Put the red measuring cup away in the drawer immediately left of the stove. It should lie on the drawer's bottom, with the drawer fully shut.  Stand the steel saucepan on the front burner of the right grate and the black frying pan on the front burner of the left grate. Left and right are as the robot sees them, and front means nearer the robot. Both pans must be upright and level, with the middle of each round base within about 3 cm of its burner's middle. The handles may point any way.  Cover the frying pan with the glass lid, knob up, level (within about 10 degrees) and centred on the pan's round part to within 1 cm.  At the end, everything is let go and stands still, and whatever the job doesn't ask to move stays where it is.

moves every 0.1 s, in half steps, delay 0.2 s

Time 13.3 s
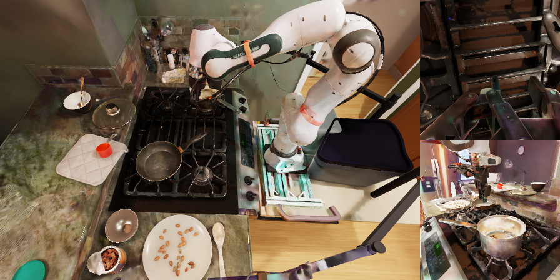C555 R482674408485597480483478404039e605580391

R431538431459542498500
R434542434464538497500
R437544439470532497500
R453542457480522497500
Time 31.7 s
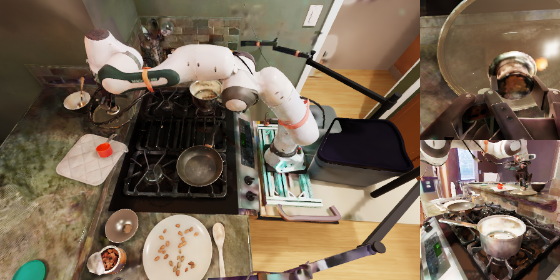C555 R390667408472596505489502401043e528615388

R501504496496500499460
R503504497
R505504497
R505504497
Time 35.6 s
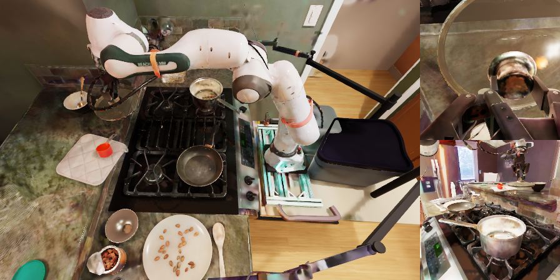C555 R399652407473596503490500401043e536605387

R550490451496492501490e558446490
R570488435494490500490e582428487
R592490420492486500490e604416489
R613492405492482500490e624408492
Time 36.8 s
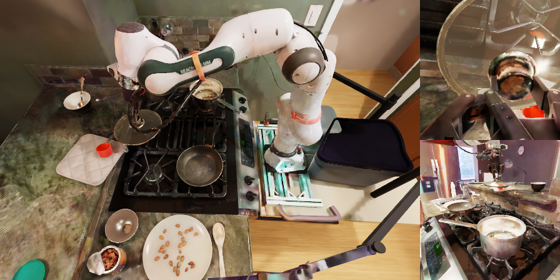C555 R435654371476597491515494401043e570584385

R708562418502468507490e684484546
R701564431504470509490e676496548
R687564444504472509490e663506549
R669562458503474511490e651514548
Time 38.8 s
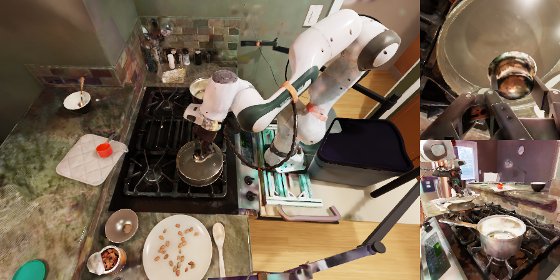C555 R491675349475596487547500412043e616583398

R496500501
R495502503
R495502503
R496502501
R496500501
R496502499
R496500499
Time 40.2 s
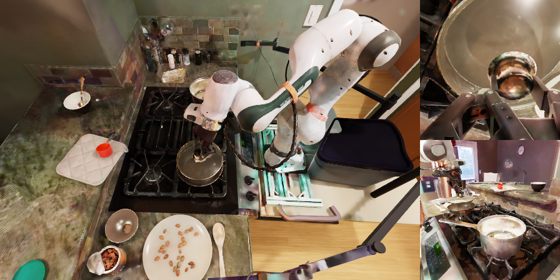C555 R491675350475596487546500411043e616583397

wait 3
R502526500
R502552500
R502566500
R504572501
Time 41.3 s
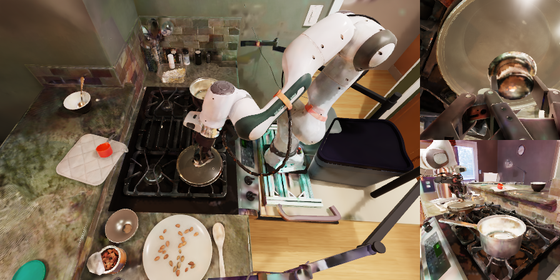C555 R490685349476596488546500411043e611582395

R505512503
R507510504
R507510504
R507510504
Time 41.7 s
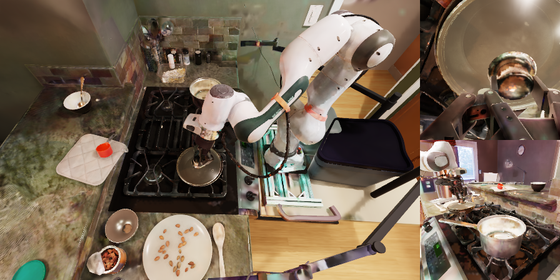C555 R489687349476596488546501411043e609581394

R507508504498500500525
R509506504498500500525
R509504504498500500525
R508502502499500498517
R512468503499500498508
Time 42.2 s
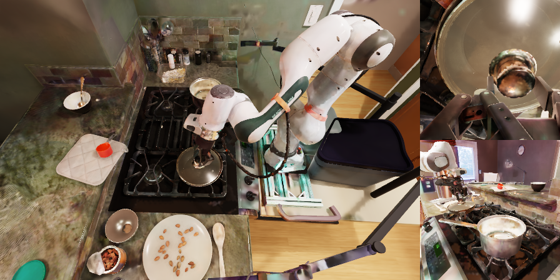C555 R489687349475596488546501411060e610581395

R514434503
R516418504
R517414504
R519442505
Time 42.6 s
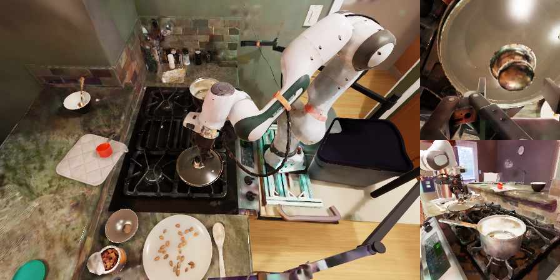C555 R489681349474596487546500411068e612582395

R519470505
R517492504501500494500
R516502504502500492500
R516504504502500492500
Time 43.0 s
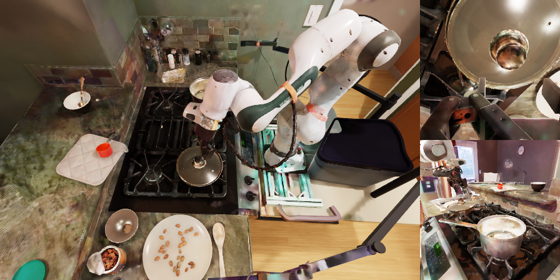C555 R489674349473595486546500411068e616583397

R512500501
R506498500
R502496499
hold
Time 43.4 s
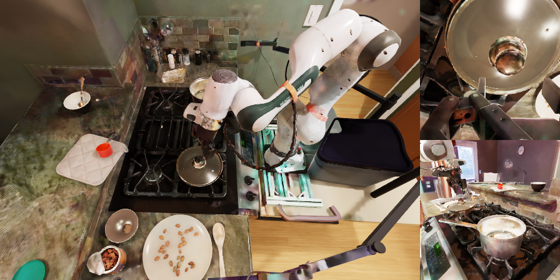C555 R491674350476596487546500411068e616583397

hold
hold
hold
hold
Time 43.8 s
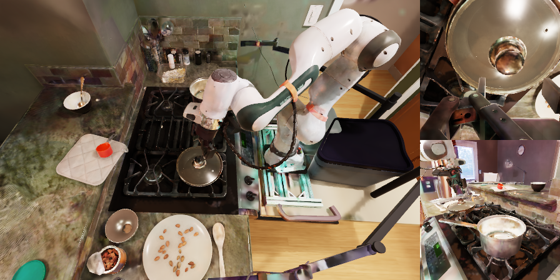C555 R491674350476596487546500411068e616583397

R504504493502498500500e500500500
R508512475507492504500e494498500
R516526446517484506500e481496501
R526542412526474511500e467492500
R539558376533464517500e451488496
R552570344535454523500e439486487
R571578318532444529500e434484477
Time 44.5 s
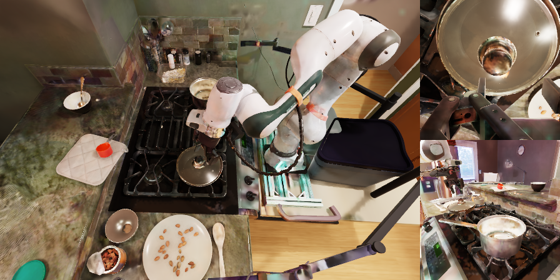C555 R495677341473596496554511417068e614583397

R596584299527434532500e432484468
R627586291520426534500e434486461
R659588295515420531500e439488456
R623568356508442518500e455492464
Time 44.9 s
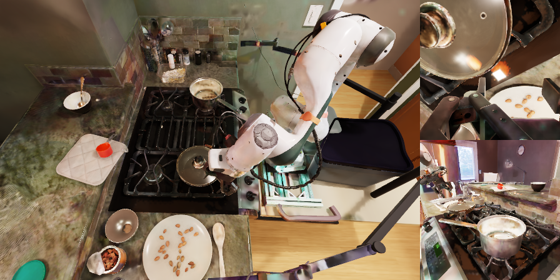C555 R508686314458591502572535440068e607581395

R640568370504442516500e462494462
R654568380500438515500e467496459
R683574381499432512500e472496456
R694578400499434506500e476498455
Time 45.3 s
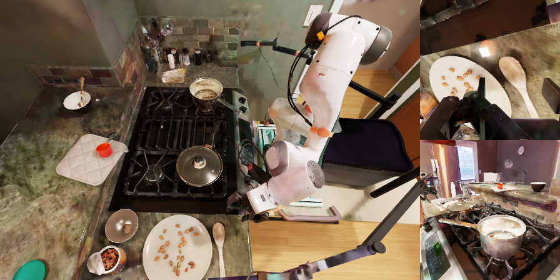C555 R528694292447585491582547467068e601580391

R673570428500444502500e481498460
R625554455500458498500e485500469
R574538477501474496500e489500479
R540526487501484496500
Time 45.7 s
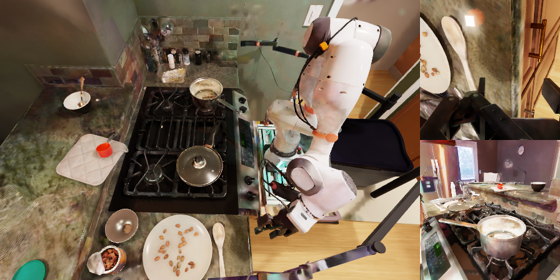C555 R553702279448582476585552490068e599580387

R524520494499490496500
R522518495499492496500
R522518495500492494500
R522518495500492494500
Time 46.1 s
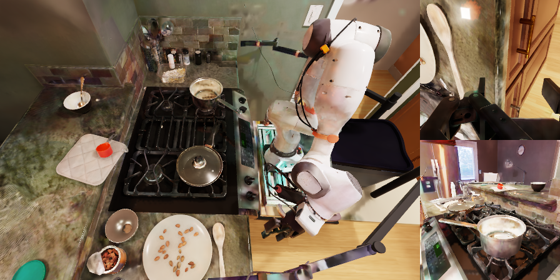C555 R555703278448582475585552493068e598580386

R517516498499494496500
R512512501
R506506501
hold
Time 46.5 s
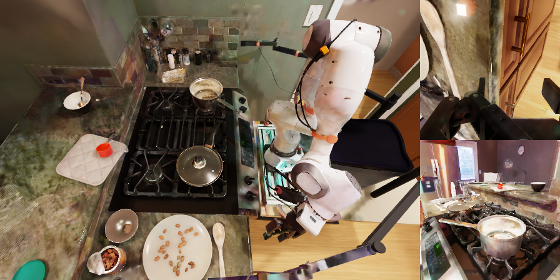C555 R558705278451583473586550496068e598580385

hold
hold
hold
R497528497501500504487
R496558493502500509487
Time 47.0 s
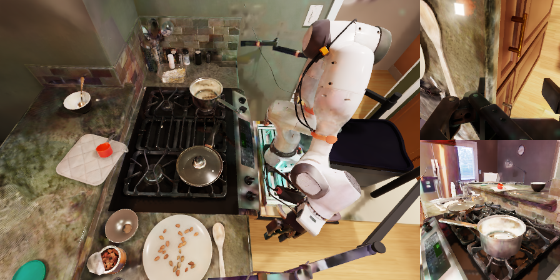C555 R558706278451583473587550496068e597580383

R496582491504502509490
R493598486505504512487
R487602478505504512487
R486602472503504513490
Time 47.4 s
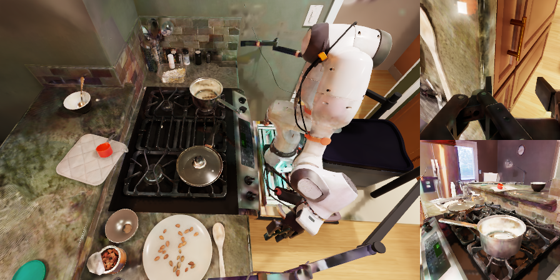C555 R559714279448581472584554497052e594581377

R481602468503504513490
R479602468502504515490
R475602467507508512491
R471602466512512509500
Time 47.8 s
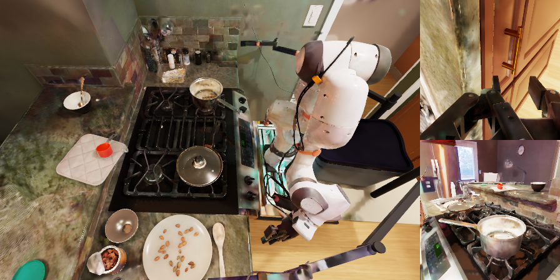C555 R556728278442577474580559497032e587584361

R465598466515514508500
R459596465517516506500
R458590471517514506500
R456582477516514504500
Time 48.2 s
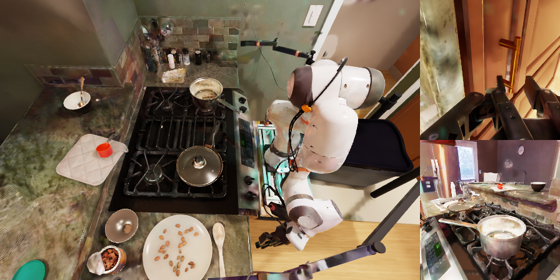C555 R552742275438576482578563497030e580592346

R461568484514510503500
R464554487510506502500
R472538489508504502500
R476526490505502503500
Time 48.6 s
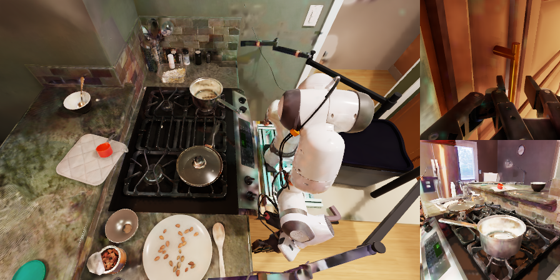C555 R546753273437577489577563495030e575600337

R482514491
R485506492
R489502493
R491500494
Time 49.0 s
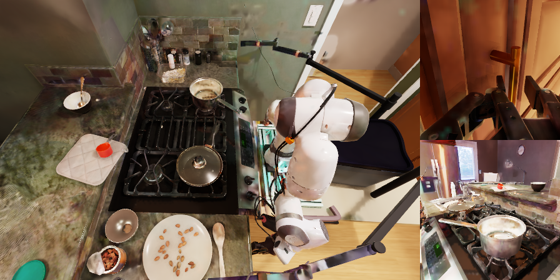C555 R544756273437577490577563495030e573603334

R491500496503498503470
R493500496503498503470
R495500497503498503474
R496502499503500503484
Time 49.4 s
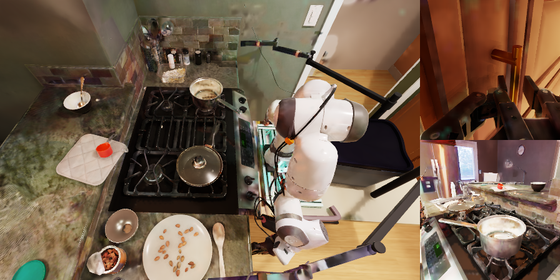C555 R544756272436576490577564495016e573603333

R494500499501500502489
R494500499501502502489
R494500499500502500489
R494500499
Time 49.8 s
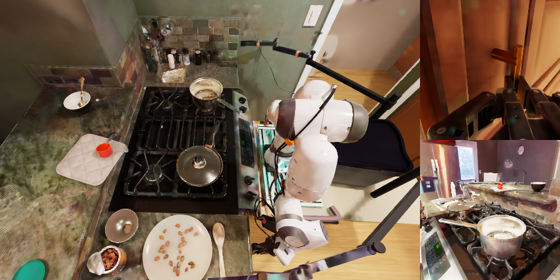C555 R544756272436576490577564497011e573603333

R494500499
R494500499
R494500499
R523500498
R554500497
R580500495
R609500494
R630500493
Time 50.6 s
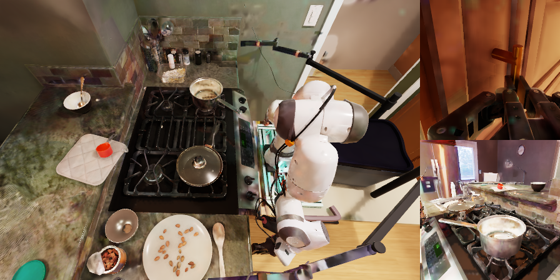C555 R545756272435575491576565497011e574604332

R638500493
R640500492497500495490
R638500493495500495490
R634500492495500495490
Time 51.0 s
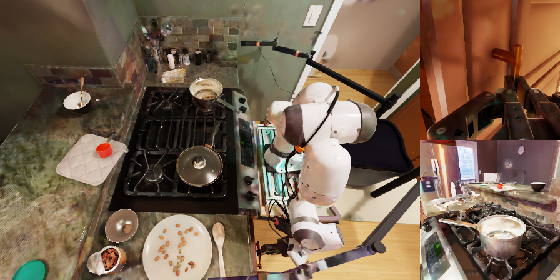C555 R559756272434575493575566498011e579604330

R630500493495500495490
R630500493495500495490
R624500492495500495490
R598500494495502495490
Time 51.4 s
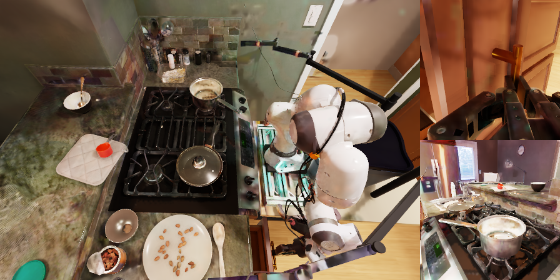C555 R575756271434575492575566498011e585605328

R588500493495502495490
R580500493495502495490
R574500494495502495490
R572500493495502495490
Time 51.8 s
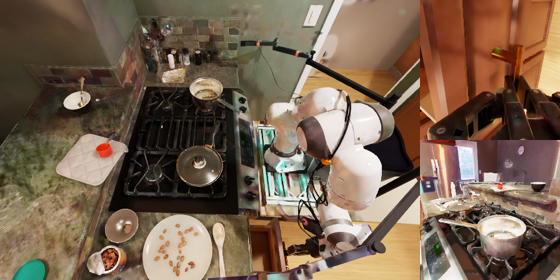C555 R585756271434575492575566498011e589606326

R567500494495502495490
R561500495495502495490
R557500494495502495490
R553500495495502495490
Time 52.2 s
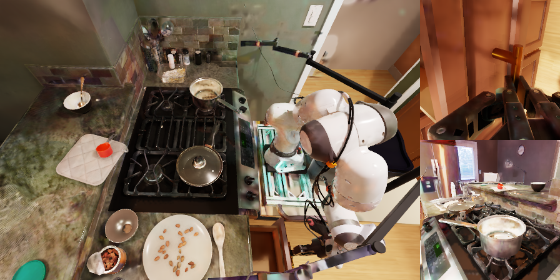C555 R591756271434575492575566498011e591607326

R551500494495502495490
R549500494495502495490
R549500494495502495490
R545500495495502495490
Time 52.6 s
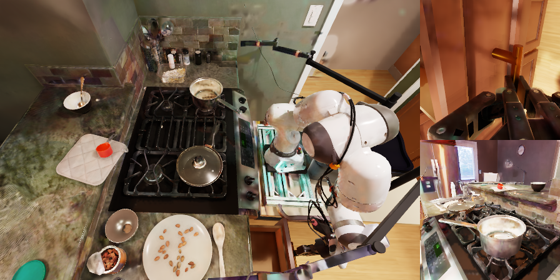C555 R594756271434575492575566498011e592607325

R541500494495502495490
R536500495495502495490
R534500494495502495490
R532500496495502495490
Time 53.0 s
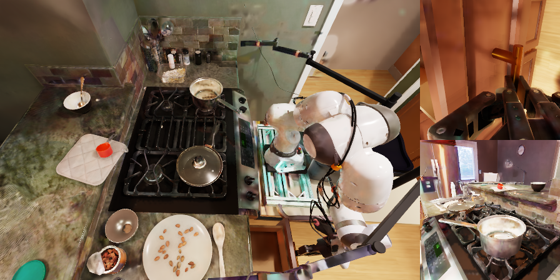C555 R595756271434575492575566498011e593607325

R532500496495502495490
R530500495495502495490
R526500496
R516500496
R505500495
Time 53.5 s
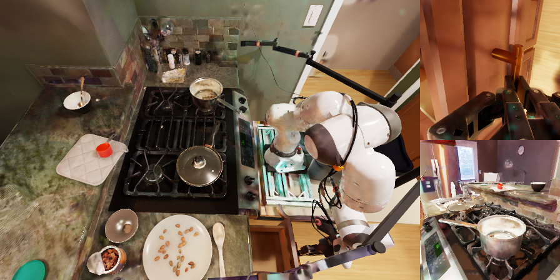C555 R599756270435575491576565497011e593608325

R497500495
R495500497
R495500497
R497498497500500500520
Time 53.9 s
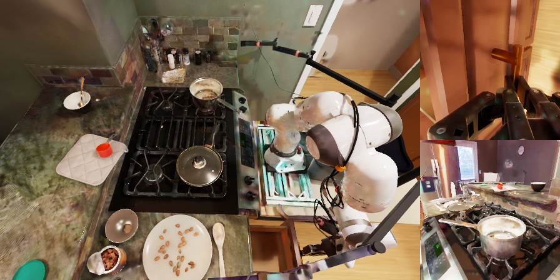C555 R600756270435576491576565497011e594608325

R499496498500500500520
R500494498500500500520
R496494509502500500510
R502480525492490500500
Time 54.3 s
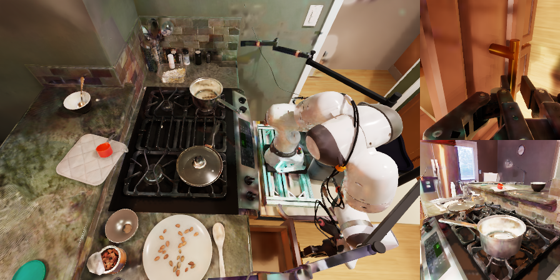C555 R602755268436576489577564495030e594607325

R512464536480480499500
R509442546470470503500
R500422556465464508500
R484404562463462515500
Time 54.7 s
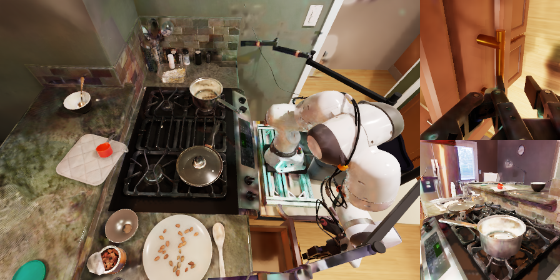C555 R607754268440577480579560494031e596605328

R472394563462462519500
R444386560464466520500
R420382556468472521500
R389384548482490514511
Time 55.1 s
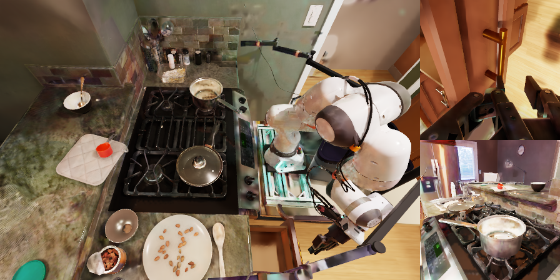C555 R610744273443569456578562496031e599596338

R372388542494506507511
R391416532499508504515
R389428532506512501507
R390440534510514502506
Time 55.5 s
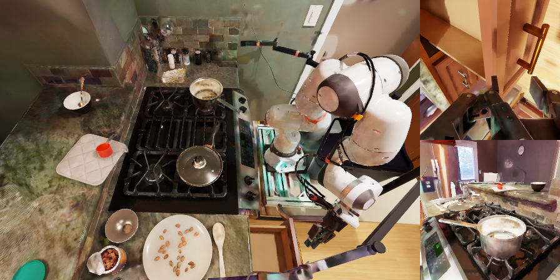C555 R600730275442563449577563491043e600587353

R387446538514516501500
R386446535515516500507
R392450537515514500507
R404454538512510501505
